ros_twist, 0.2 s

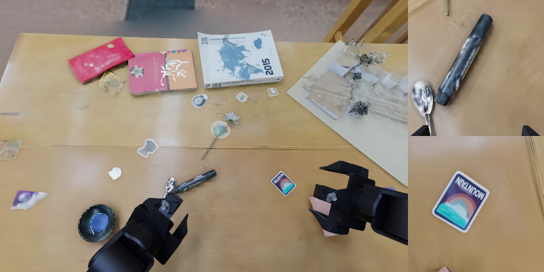R 342 -187 129, 36 26 -90, 91 -30 28, 98. L 310 152 133, 49 -41 -77, -64 -77 0, 53. Camera 303 104 617, 35 -4 -94, -4 -100 3

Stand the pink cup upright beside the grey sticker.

right_twist: {linear: {x: -0.050, y: -0.035, z: 0.003}, angular: {x: -0.41, y: -0.10, z: 1.00}}
right_gripper: {position: 0.100}
left_twist: {linear: {x: 0.000, y: 0.000, z: 0.000}, angular: {x: 0.00, y: 0.00, z: 0.00}}
left_gripper: {position: 0.054}
